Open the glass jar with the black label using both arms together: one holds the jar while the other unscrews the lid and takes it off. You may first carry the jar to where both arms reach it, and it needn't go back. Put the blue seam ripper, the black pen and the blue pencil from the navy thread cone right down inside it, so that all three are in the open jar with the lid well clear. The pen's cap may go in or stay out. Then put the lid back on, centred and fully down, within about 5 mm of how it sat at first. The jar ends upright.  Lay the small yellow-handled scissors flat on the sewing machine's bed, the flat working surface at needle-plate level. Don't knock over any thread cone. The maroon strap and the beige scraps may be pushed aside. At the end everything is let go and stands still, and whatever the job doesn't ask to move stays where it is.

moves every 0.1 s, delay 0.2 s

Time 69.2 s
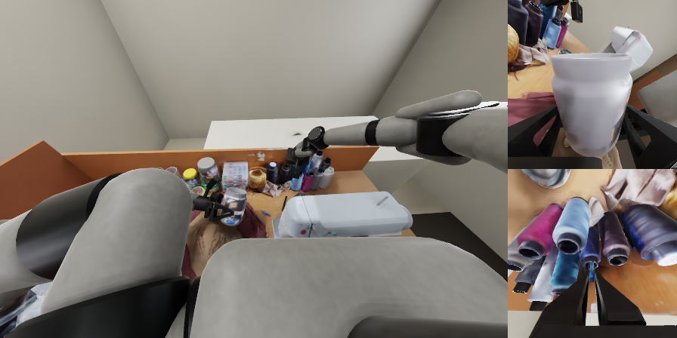C545 R552623383512591539404500530008e580526301 L479623320597522492508438422086e408551261

R500499500500500500494
R500499500500500500494
R498486493
R496474487
R499463485
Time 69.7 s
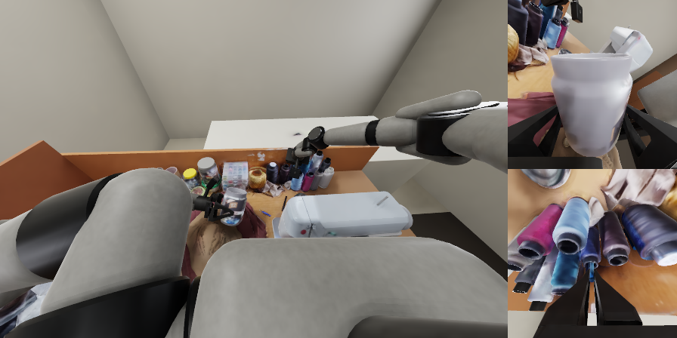C545 R551623382511592539404500529006e581525300 L479623320597522492508438422086e408551261

R507460487
R502459485500504499494
R494458483499505499494
R489472487495510500494
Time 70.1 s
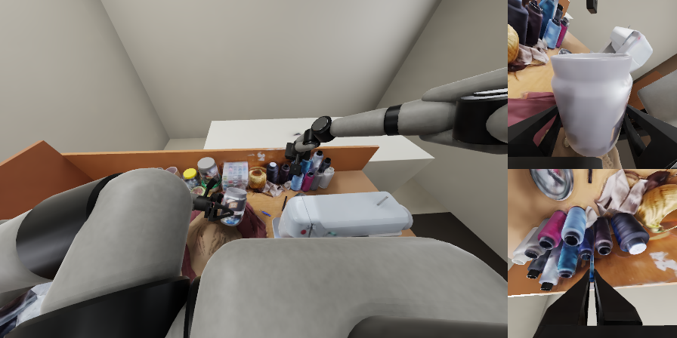C545 R547609376510592538404499528006e584515296 L479623320597522492508438422086e408551261

R489487491491515502494
R485498492490517502494
R476501489489516502494
R473502488489516503494
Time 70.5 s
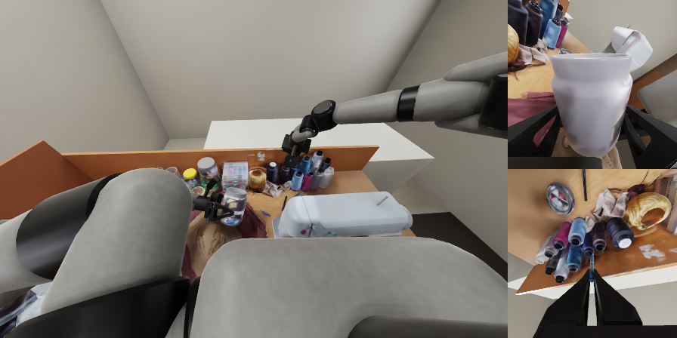C545 R543600371513595530408500539006e584509293 L479623320597522492508438422086e408551261

R474502489489517503494
R476502489489517502494
R475503489489517502494
R474502489489516503494
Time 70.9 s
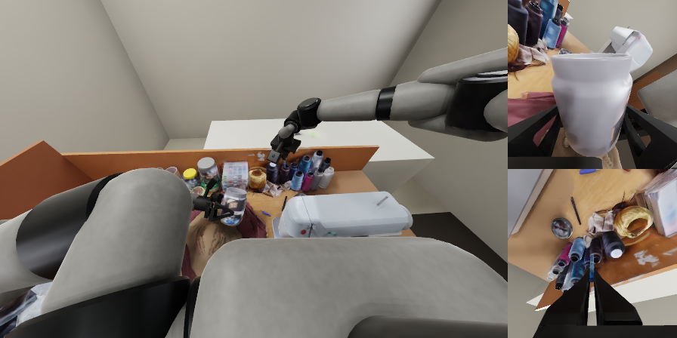C545 R531600366514599510421505561006e579512298 L479623320597522492508438422086e408551261

R474502488488516503494
R474502488488517502494
R474502488488517502494
R474502487488516503494
